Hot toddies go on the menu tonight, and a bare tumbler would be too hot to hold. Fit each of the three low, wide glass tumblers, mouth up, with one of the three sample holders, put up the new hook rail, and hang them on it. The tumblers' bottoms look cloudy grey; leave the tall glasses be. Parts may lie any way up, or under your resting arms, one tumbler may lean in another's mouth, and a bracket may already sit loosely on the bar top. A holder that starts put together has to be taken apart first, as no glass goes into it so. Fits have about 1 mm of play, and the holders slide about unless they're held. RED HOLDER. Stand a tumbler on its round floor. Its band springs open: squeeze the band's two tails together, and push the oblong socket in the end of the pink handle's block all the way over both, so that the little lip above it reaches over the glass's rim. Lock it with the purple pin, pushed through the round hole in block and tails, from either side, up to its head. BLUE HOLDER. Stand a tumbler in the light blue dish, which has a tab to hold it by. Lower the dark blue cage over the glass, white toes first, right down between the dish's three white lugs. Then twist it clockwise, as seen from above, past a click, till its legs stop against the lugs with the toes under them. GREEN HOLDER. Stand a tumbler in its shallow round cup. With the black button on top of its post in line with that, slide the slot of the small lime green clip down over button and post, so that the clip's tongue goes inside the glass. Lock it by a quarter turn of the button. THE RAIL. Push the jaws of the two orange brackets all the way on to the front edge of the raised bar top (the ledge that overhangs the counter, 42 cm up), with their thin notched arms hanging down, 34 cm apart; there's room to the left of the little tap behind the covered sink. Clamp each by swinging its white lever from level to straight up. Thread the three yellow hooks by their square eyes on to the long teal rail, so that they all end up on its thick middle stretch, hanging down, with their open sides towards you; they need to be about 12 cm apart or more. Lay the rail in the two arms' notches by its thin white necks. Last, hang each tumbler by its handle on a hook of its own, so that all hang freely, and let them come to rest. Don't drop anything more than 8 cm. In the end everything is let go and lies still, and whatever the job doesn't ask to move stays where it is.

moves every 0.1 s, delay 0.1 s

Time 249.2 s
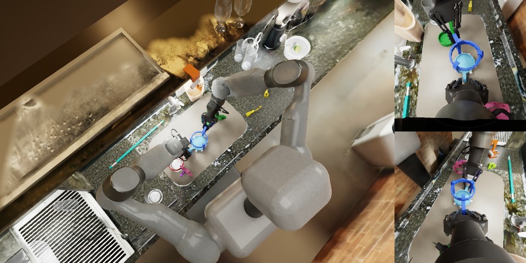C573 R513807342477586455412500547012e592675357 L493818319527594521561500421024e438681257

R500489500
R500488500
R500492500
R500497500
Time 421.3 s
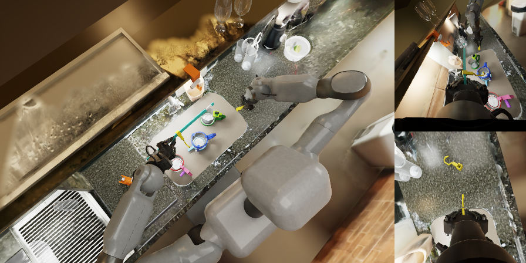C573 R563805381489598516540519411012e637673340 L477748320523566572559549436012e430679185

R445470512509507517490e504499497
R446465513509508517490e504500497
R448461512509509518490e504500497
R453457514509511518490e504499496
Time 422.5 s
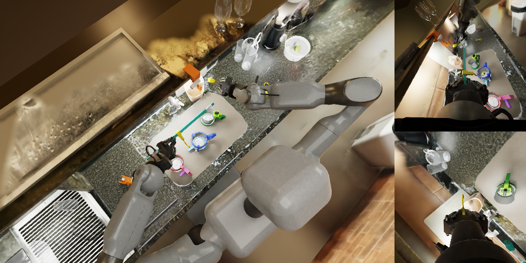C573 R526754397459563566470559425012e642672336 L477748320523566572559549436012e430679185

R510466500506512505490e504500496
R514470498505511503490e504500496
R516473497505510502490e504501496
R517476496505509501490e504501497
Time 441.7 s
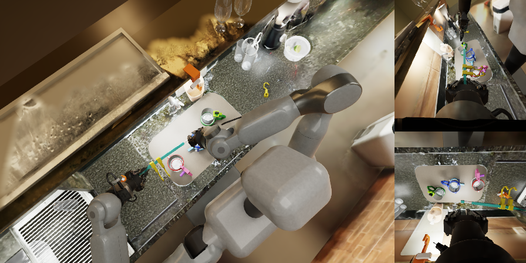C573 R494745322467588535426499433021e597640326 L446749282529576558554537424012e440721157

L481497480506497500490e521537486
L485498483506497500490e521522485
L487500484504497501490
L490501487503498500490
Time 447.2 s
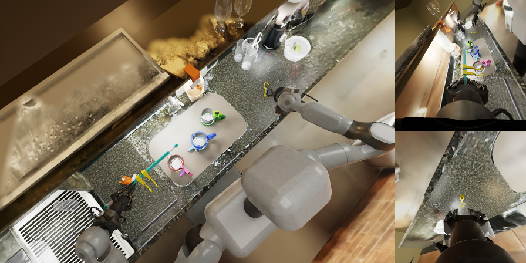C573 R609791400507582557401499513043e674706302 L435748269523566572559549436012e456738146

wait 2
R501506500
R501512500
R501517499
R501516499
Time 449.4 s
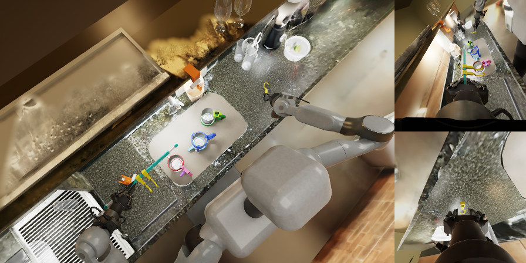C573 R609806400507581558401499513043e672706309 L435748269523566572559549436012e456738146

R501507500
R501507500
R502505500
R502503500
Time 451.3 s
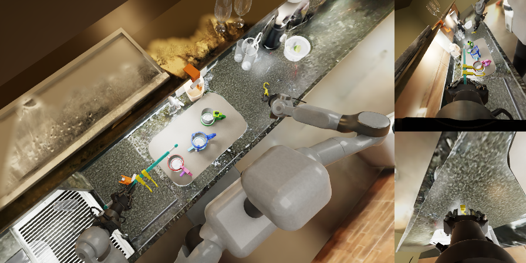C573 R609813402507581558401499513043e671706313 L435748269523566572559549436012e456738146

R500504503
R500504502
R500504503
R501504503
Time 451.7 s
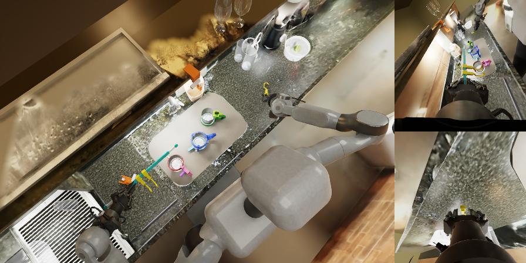C573 R610814403507581558401499513043e670707314 L435748269523566572559549436012e456738146

R501504503
R500505502
R500505503
R500504503
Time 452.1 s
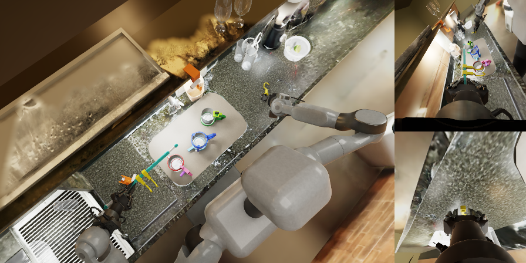C573 R610816404507581558401499513043e669707316 L435748269523566572559549436012e456738146

R500503502
hold
hold
hold
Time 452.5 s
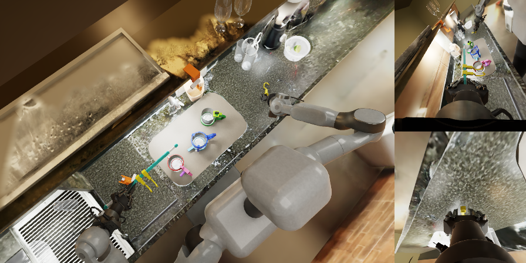C573 R610817405507581558401500513043e669707316 L435748269523566572559549436012e456738146

hold
R500500500500499500460
R500500500500499500460
R501500499500500500469
R501500499500500500479
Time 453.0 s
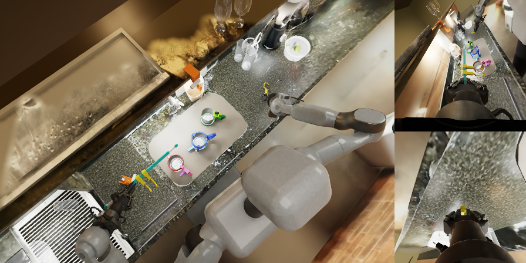C573 R610817405507581558401499512022e669707316 L435748269523566572559549436012e456738146

R501500500500500500479
R500500500500500500479
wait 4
R500497500 L501501501501500501490
R500495500 L502501503
R499493500 L503502503502500502490
R498492501 L503502503e505494494
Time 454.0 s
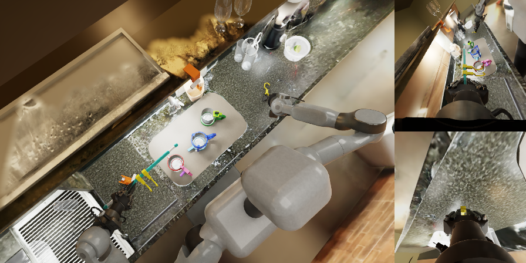C573 R610816405507582557401500512022e669707315 L435748270521565573558551437012e457737145

R498493501 L504502503502500501490e505491493
R499493501 L504502503501501502490
R499493501 L504502503501501502490
R498492501 L503501503
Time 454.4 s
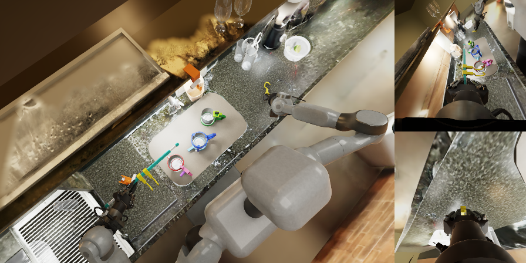C573 R610814405507582557401500512022e670707314 L436748271520564574556554438012e458736144

R498492501 L503502503502500501490
R498493502 L503502503e506496494
R499493502 L503503502502500501490e506494494
R498493501 L503502503502500502490
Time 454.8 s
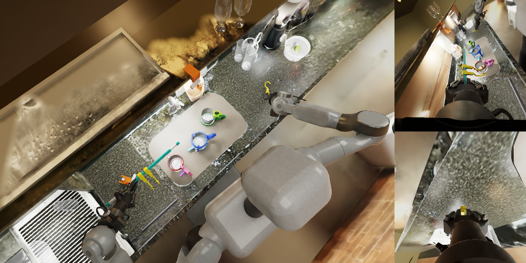C573 R610812405507582557401500512022e670707313 L437749272520562576556556439012e460735143

R498494501 L503502502
R498496501 L503500501
R499497501 L501500500
R499498501
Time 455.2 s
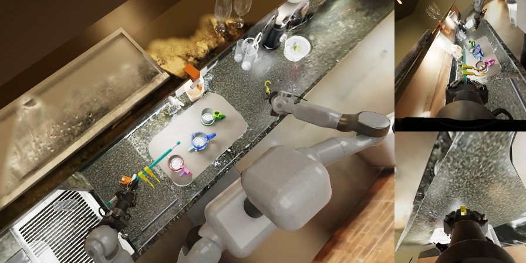C573 R610811405507581558401500513022e671707313 L437749273519562576555557440012e460735142

R498498501
R498499500
hold
hold
hold
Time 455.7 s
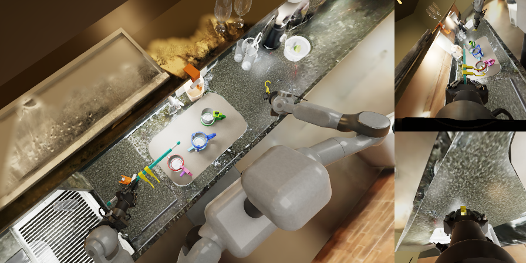C573 R610810405507581558401499513022e671707313 L437749273519562576555558440012e462736142

hold
L505504507504500504490
L510507514508500508490
L517510517509501508490
L518509517509502508490
L517509516509502508490
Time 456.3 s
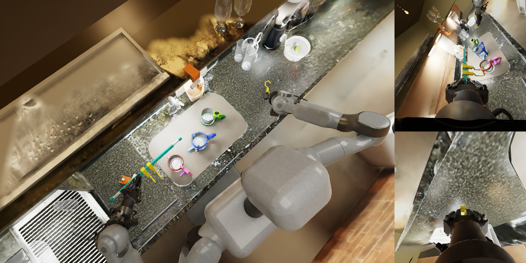C573 R610810405507581558401499513022e671707313 L441752279511553584547572448012e467738139

L517509517509501508490e514498492
L517509517509501507490e512495492
L518511516508502507490
L517510516509501507490
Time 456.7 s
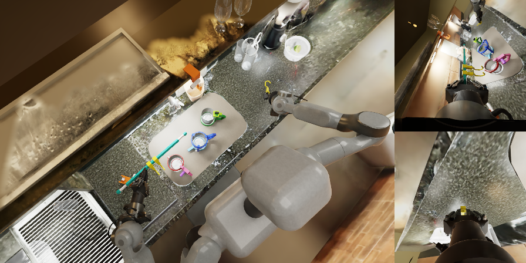C573 R610810405507581558401499513022e671707313 L446755287505542591537584459012e472739137

L517510517509501507490
L518510517509501507490
L517510517509501508490
L517509516509501507490e490491501
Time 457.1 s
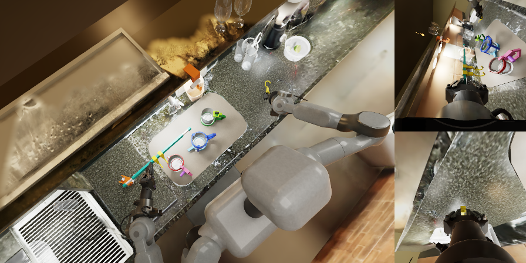C573 R610810405507581558401499513022e671707313 L451758294501529596525593472012e473739137

L516509517509501507490e483489504
L517512516508502507490
L515512516508501507490
L511512515508500507490
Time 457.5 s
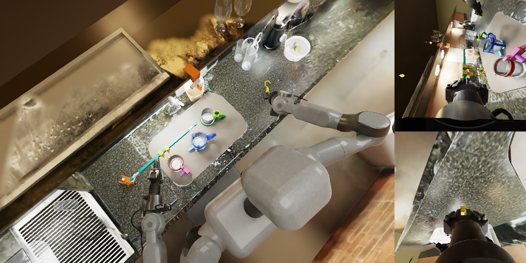C573 R610810405507581558401499513022e671707313 L457761301499515599513598485012e467737139

L511510513506501506490
L508510510504501504490e477498514
L504506506503500502490e485497509
L503506505502500502490
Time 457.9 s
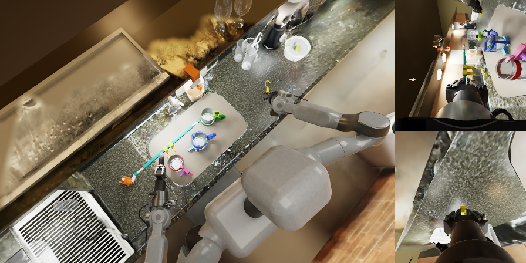C573 R610810405507581558401499513022e671707313 L461763305499507600507600493012e459737144

L503504505502500503490
L502504505502500503490
L501504505502500502490
L500504504502500502490
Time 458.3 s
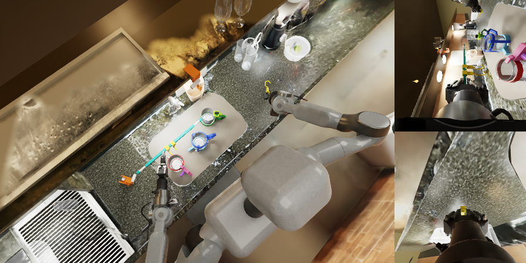C573 R610810405507581558401499513022e671707313 L463764307500503600503600497012e458740146

L500503504502500502490
L501503504502499502490e515521500
L500503503e519524499
L499503501
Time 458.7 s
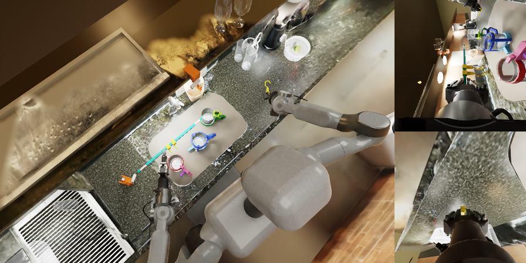C573 R610810405507581558401499513022e671707313 L464765308499501600500600499012e460745146

L498501501
hold
hold
hold
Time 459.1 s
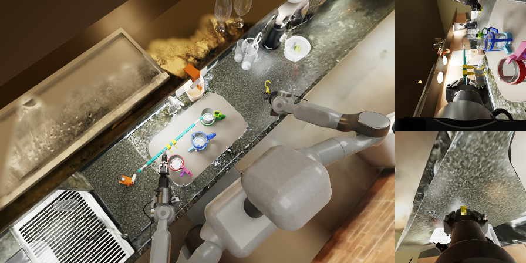C573 R610810405507581558401499513022e670707313 L463765308499501600500600499012e462747146

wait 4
R499499501e500500500
R495498502500502502490e499502503
R487495504499504505490e498503506
R480492506498506508490e496505509
R474488509498508510490e495506512
R469486509498509511490e493507514
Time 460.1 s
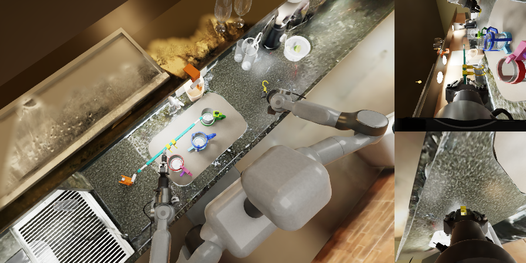C573 R603808405503584554403490522022e669708316 L463765308499501600500600499012e462747146

R462484507496510513490e492508516
R456482503494510515490e490508518
R450477501493510516490e489507519
R446474497491509516490e487507521
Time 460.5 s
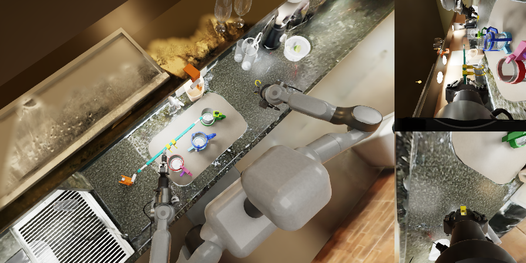C573 R586803405494589546412474539022e665711323 L463765308499501600500600499012e462747146

R442471492490508517490e486506522
R439467486488508517490e485505522
R438464480486506516490e483504522
R436459475486504516490e483503522
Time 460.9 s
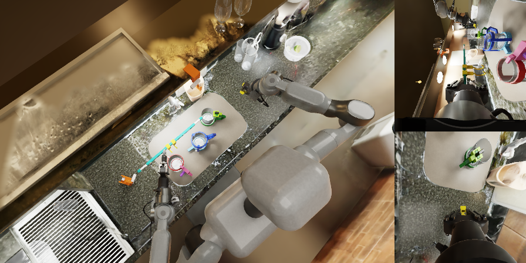C573 R562791397476593529425464555022e660713331 L463765308499501600500600499012e462747146

R438456469485502515490e483502521
R442453464485500514490e483500519
R447451462485499513490e483499518
R453451460485498512490e484498517
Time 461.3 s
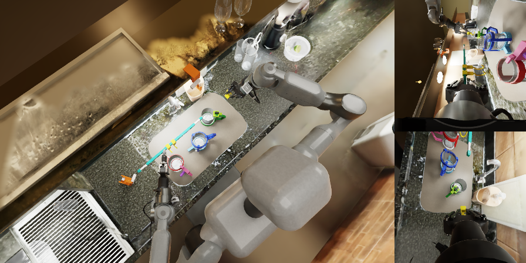C573 R539774380458591507434464566022e653714339 L463765308499501600500600499012e462747146

R460452461486497510490e484497515
R467455463488496508490e485497513
R473459467490496507490e487497511
R480466472491496506490e490497509
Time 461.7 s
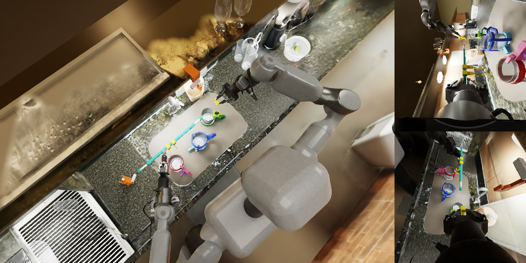C573 R525756363448584487434470569022e648713344 L463765308499501600500600499012e462747146

R487475480494497504490e493498506
R493485490497499502490e495499504
R497493497e498499502
hold
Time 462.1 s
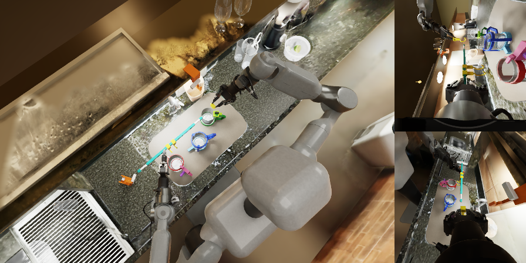C573 R522749357445581481433472569022e646712346 L463765308499501600500600499012e462747146

hold
hold
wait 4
R498506499496500500490
R496511498492500501490
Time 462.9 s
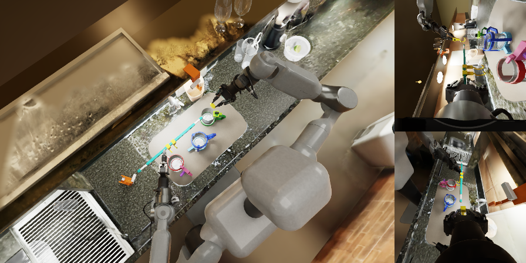C573 R521750357445581479433473570022e646712346 L463765308499501600500600499012e462747146

R495516498491500501490
R496517498491500500490
R497513498493499500490
R497512499494500500490
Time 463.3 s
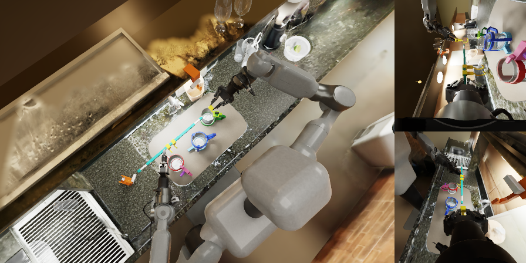C573 R519755356444577469433480572022e645713347 L463765308499501600500600499012e462747146

R497511498493500500490
R497512498493500500490
R497512499493500500490
R497511498494500500490
